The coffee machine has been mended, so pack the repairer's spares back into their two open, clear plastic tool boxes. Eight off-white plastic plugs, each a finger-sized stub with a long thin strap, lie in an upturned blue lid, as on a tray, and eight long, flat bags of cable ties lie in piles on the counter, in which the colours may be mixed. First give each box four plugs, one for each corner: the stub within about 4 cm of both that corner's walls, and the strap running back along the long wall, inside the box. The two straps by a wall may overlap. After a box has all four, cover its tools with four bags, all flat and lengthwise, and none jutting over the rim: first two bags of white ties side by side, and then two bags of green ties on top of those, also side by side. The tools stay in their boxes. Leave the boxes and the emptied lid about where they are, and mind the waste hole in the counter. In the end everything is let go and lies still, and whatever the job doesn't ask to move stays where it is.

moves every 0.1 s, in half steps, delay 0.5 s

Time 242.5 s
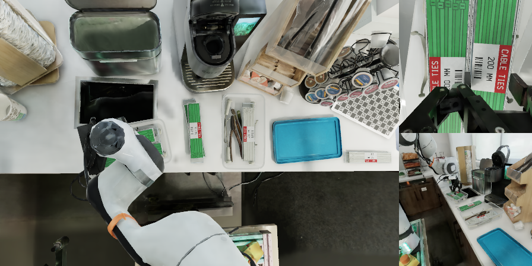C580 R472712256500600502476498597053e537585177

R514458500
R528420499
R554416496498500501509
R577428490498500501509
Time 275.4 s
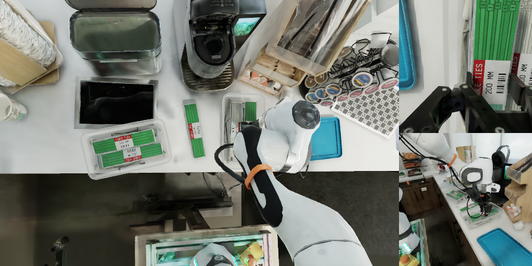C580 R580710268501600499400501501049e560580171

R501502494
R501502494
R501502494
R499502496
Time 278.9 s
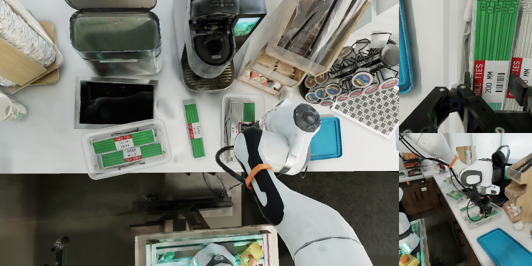C580 R581712267499600500400499500053e560581171

hold
hold
hold
hold
R490458499503500501500
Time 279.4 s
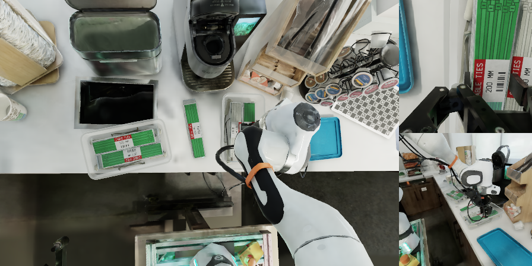C580 R581712268499600499400499500053e561581172

R478418500504498499500
R450410497509494499510
R422418494512492500510
R402446485513490501507
R393474479513488501500
R394492476514488503500
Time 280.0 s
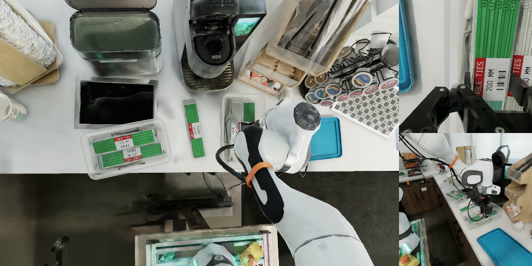C580 R581711268499600500400499499053e560581171

R399498480517490504500
R400500482518490502500
R401500483519490504500
R399500485519490504500
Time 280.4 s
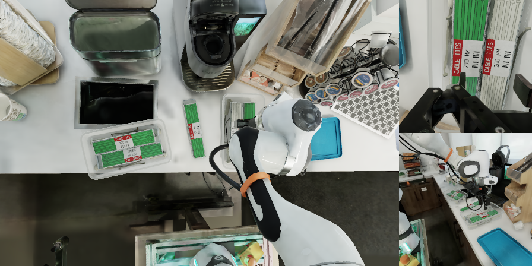C580 R571700270500600504400500495063e557578165

R401502483518490505500
R430500484515494505500
R437506484513496506500
R445508486513496506500
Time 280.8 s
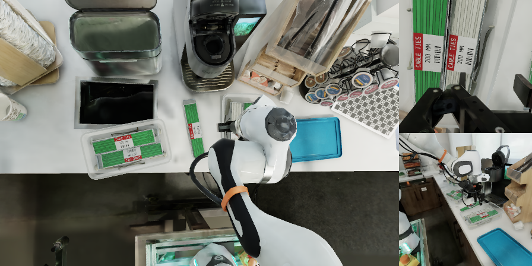C580 R557701270499600510401501489063e555577161

R444510487512496504500
R455506486509498503500
R462510489509498503500
R470512491509498503500
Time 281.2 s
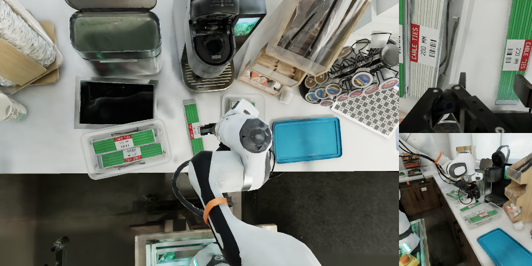C580 R544702269498599516401501483063e552576159

R473516491509498503500
R475516490508498502500
R476516492507498503500
R477516494507498503500
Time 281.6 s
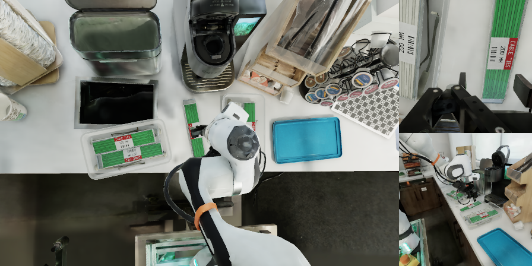C580 R537703269496598520402500481063e551576159

R478516495507498503500
R478516495507498503500
R482512495507498503500
R487508494
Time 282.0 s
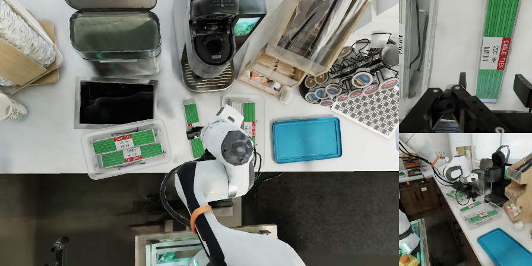C580 R534705268496597522402500480063e551576159

R491504494
R491502494
R493502493
R493502493
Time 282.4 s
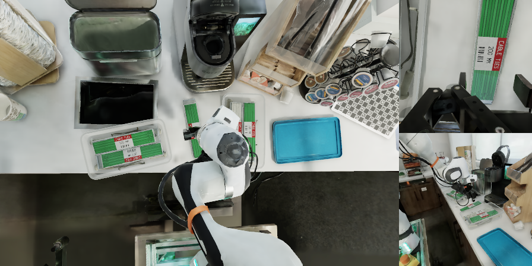C580 R531706268495597523402500479063e551577161

R496500493
R498498497
R501496497
R502496499
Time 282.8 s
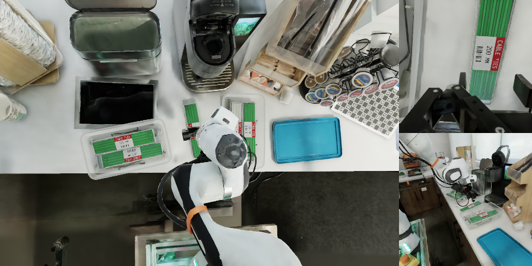C580 R531707269494597524402500478063e551577161

R502496499
R502496499
R502496499
hold
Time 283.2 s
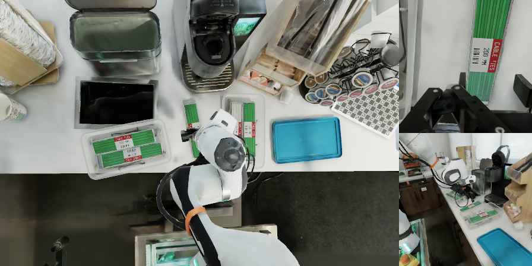C580 R530708268494597525402499478063e550577161

hold
hold
hold
hold
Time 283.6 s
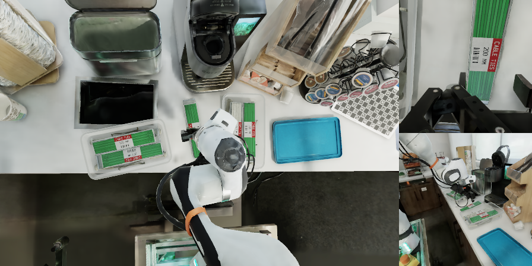C580 R530707268494596526402499479063e550577161

R501522502
R502538506499502498500
R501542509
R502548513
R501550516
R503546515
R503542515
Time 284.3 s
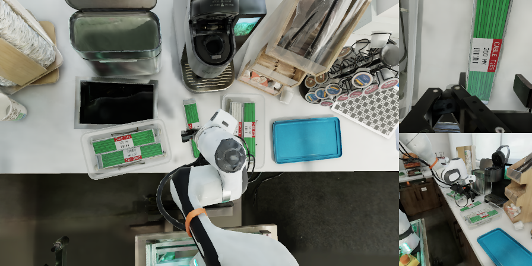C580 R530708267494596526402499478063e550577161

R505536516
R505532516
R505526516
R505526516
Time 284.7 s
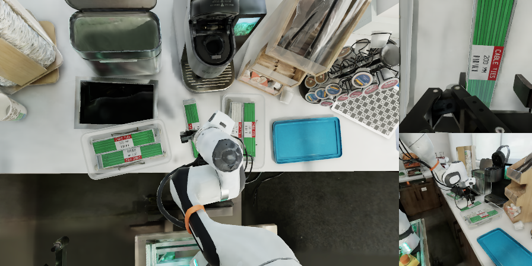C580 R530713267494597525403499478063e550578165

R505528516
R505526516
R504522514
R504518514
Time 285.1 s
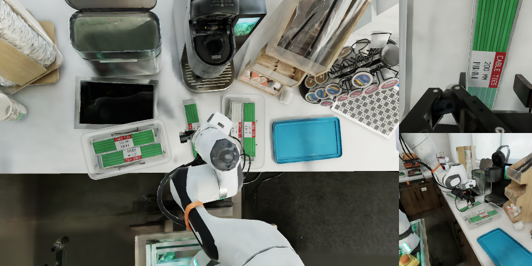C580 R529716267494597525403499478063e550579167

R503514515
R503512515
R503512515
R502510513
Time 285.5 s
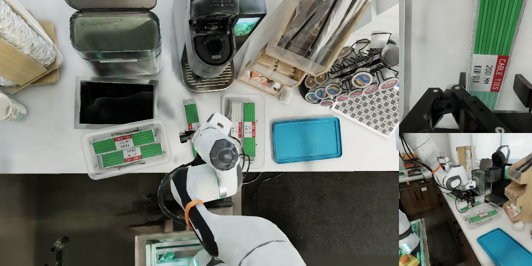C580 R530718267494597525402500478063e551579169

R500508512
R498504508
R496500505500502500460
R497498502500502500460
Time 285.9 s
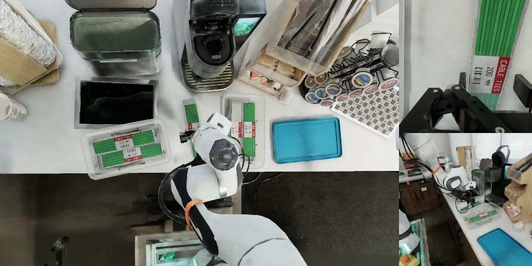C580 R530719267494597525402500478063e551580170

R499498498500500500460
R501498497500500500460
R502498496500500500460
R502498496500500500460
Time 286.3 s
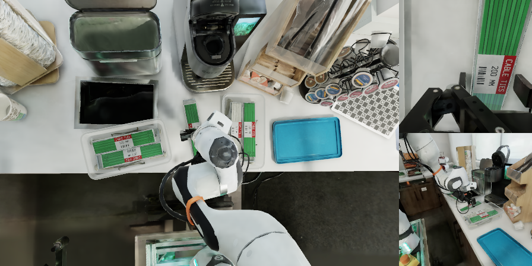C580 R530721269495597525402500480059e551581172

R502498496
R502498496
R502498496
R502498496
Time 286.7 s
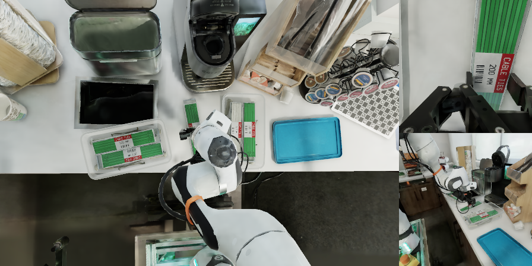C580 R530721269495597526402500480048e551581172

R502498496
R502498496
R502498496
R502498496
R502498496
R502498496
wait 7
R499480503
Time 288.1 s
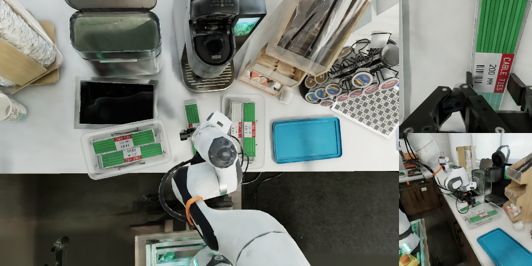C580 R530721269495597526402500480048e551581172

R499462503
R498424501499502503490
R498394497496506505490
R517382494495510508490
R539380494497512509490
R562412493497512509490
R580444491495512508490
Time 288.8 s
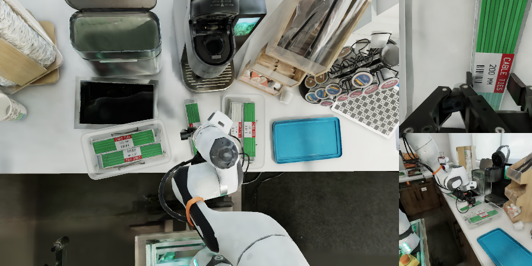C580 R531718269494596526402500481048e551580169

R587476491495512508490
R591496489495512508490
R588504488495510508490
R586504489495510508490
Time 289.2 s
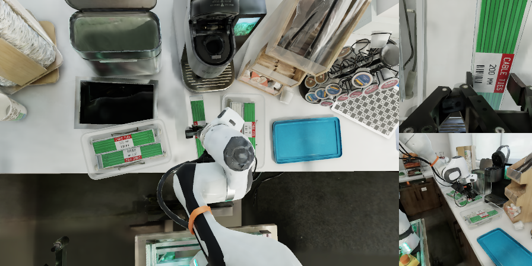C580 R533702269492596526401495486048e551576158

R584502490495510508490
R586500492497510509490
R586504492497506507490
R581508493
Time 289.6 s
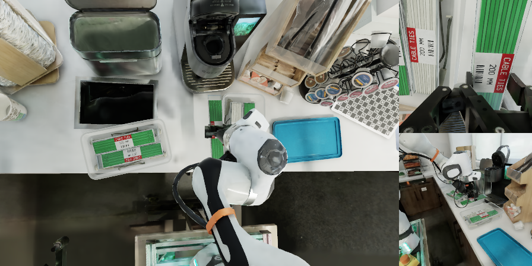C580 R547697268489596527401491493048e553575152

R556508497
R532524501
R512538504
R504548507
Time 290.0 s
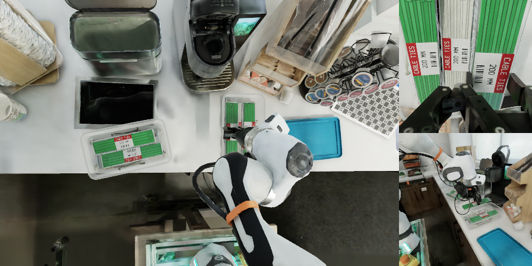C580 R562698267487595527401487500048e555575152

R501550509
R499546513
R496538512
R493534514
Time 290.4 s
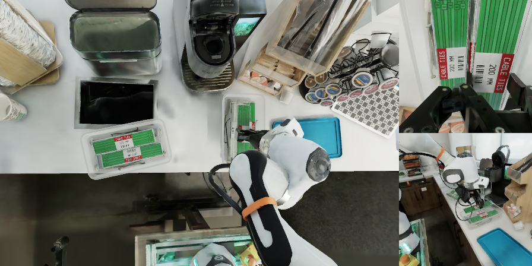C580 R569699265487595528401486500048e556575152

R493524514
R490524514
R490524514
R487526513
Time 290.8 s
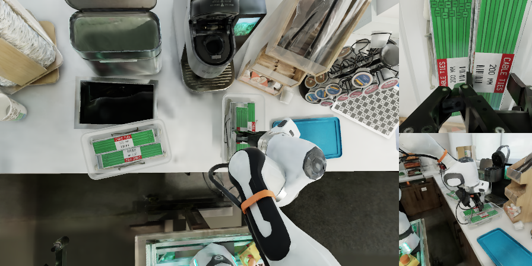C580 R570704265486595526401485500048e557576155

R490524514
R492520513
R494514513
R496512512
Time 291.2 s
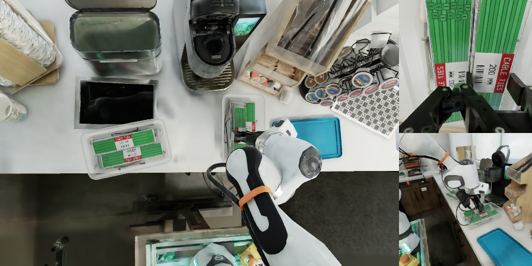C580 R569707265486595526401485500048e557576157

R496510512
R494510513
R496510512
R498508511
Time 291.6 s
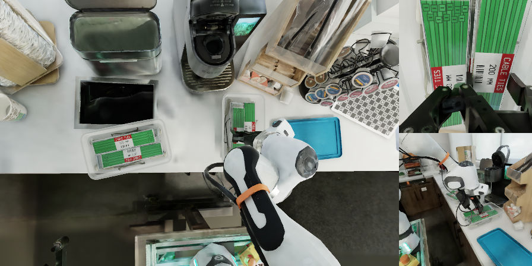C580 R568708265486596526401485500048e557576159

R499504510
R501500509
R502498506
R499498503
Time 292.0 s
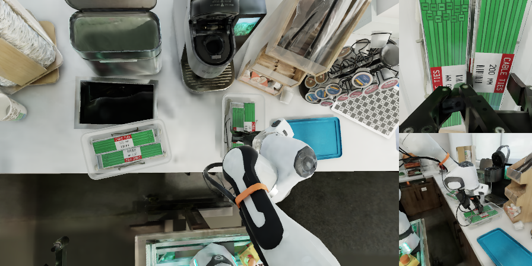C580 R568709265486596526401486500048e557576159

hold
hold
hold
R499498498500500500514
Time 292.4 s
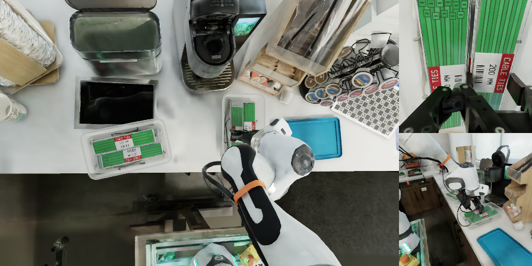C580 R567710266486596526401486500048e557577161

hold
hold
R499498498500500500496
R499500496500500500490
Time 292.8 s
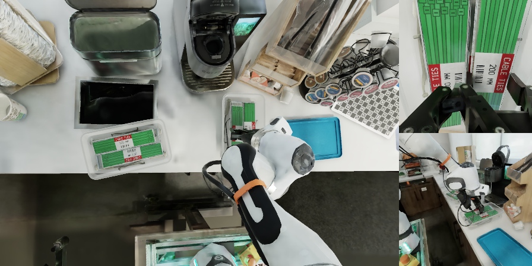C580 R567710267486596526401486500048e557577161

R499500496500500500493
hold
hold
hold
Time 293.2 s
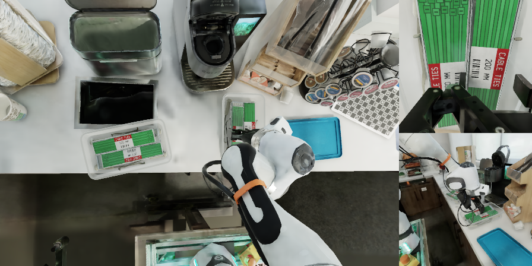C580 R568710267486595526401486500061e557577161

hold
hold
hold
hold
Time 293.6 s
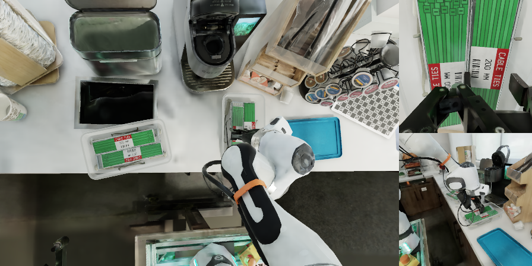C580 R567710267486595526401486500053e557577161

hold
hold
hold
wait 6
R500464500
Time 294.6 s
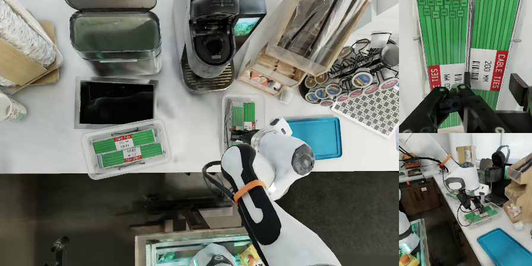C580 R567710266486596526401486500053e557577161

R501426497
R498402487491498497535
R500388474481500493535
R506392462472500487532
R510402457465502482522
R512416449461502480512
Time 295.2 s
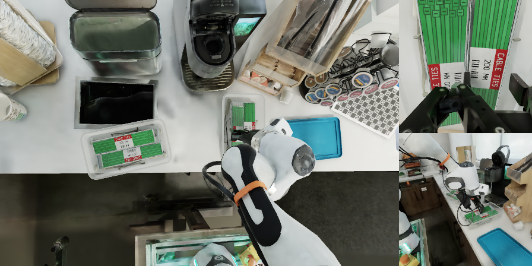C580 R567708267486595527401486499053e557576159

R514424448459504477500
R516448463469504482500
R520470482481506486500
R522488493489506490500
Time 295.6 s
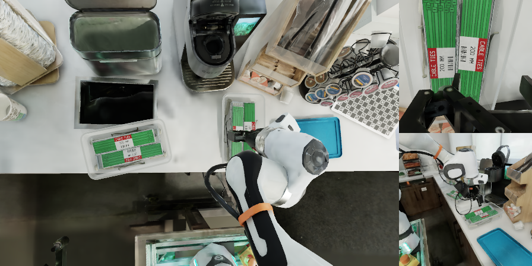C580 R565693263489597520401489497080e556575149

R524498496490506492500
R522500497491506494500
R522498500493504493500
R517498504495504496500
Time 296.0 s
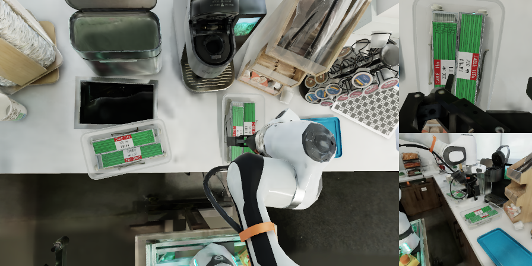C580 R564683256496600504400496497088e554574143

R509500506
R504504507
R501504504
hold
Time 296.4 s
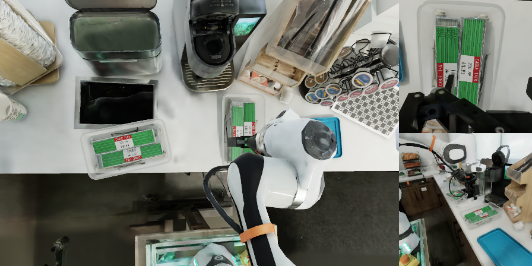C580 R565682255498600502400498499088e554574143

hold
hold
hold
hold
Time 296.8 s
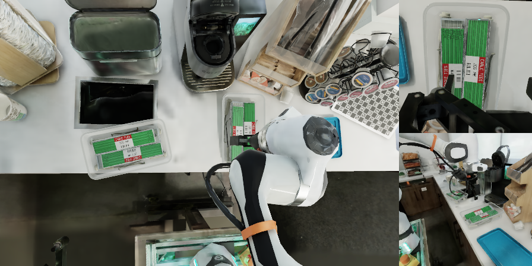C580 R567682256499600500400499500088e554574144

hold
hold
hold
hold
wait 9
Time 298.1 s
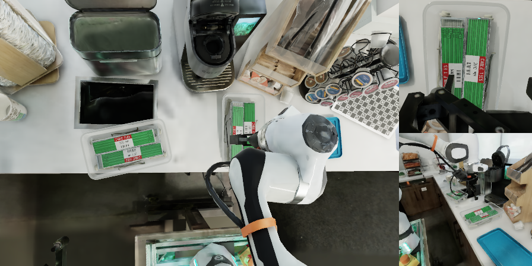C580 R567682256499600500400499500088e554574145

R500524512500500500460
R501544528500500500460
R501564545500500500460
R502580561502500499460
R502588568502500499460
R501586571502500499460
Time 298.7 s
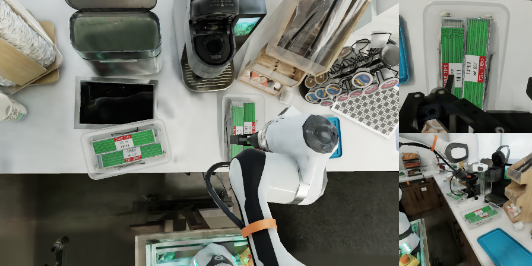C580 R567682256499600500400499500084e554574146

R502564561502500499460
R502556554502500499471
R501550549502500499481
R501546545502500499491
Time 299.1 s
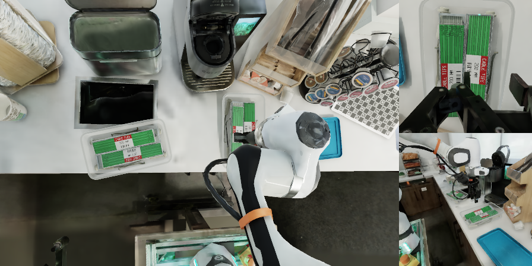C580 R567689259499600500400499500049e555575150

R500544540
R500540536
R500536533
R501532531
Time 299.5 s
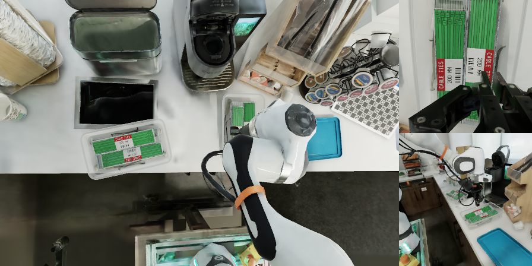C580 R567698264499600499400499500008e556576160

R500530529
R500530526
R499530524
R501524523
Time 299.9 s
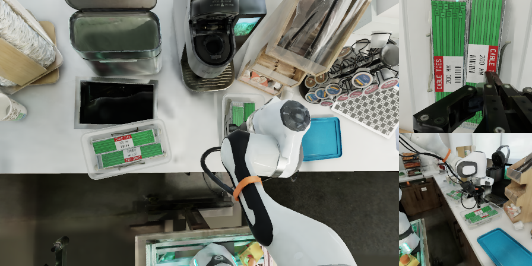C580 R567703266499600499400499500004e557578164

R500518522
R500514522
R500512522
R500512522
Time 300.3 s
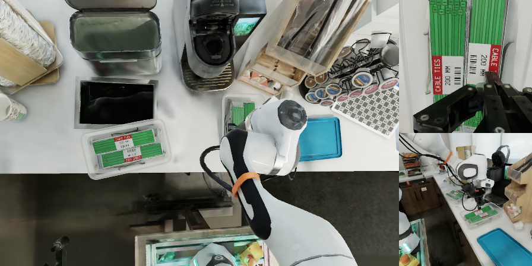C580 R567706267498600499400498500004e557579167

R500512522
R500510519
R500508514
R501504509
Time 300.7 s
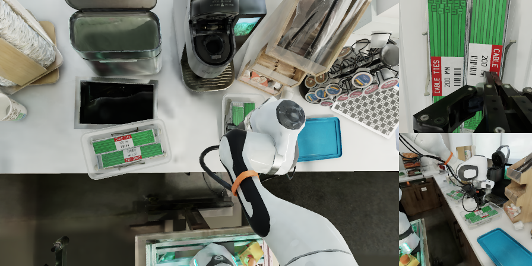C580 R567707267498600498400498500004e557579168

R502500503
hold
hold
R502498496
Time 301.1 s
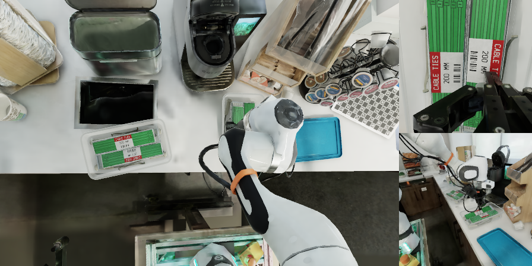C580 R567709269499600500400499500004e557580169

R502498496
R502498496
R502498496
R501498497
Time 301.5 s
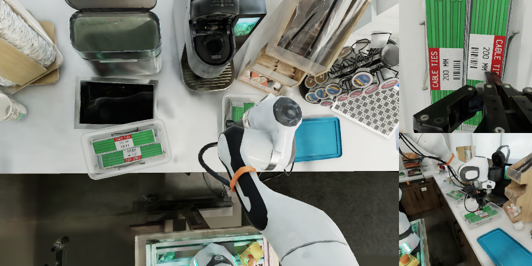C580 R567709270499600500400499500004e557580170

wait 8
R501500497
R501504497
R499508496
R499512496
R501516497
R499516498
R500518500
R500518500
R498518501
R495518503
R493520504
R491520504
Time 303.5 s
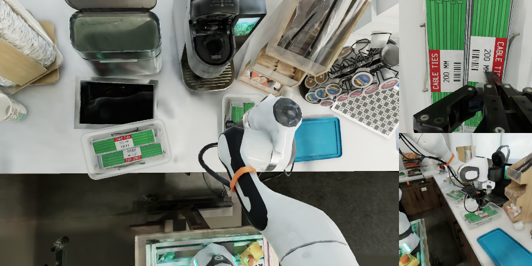C580 R567709269499600500400499500004e557580170

R489520505
R486522507
R486522507
R484522508
R486522507
R486524507
R487522506
R487522506
R500500500
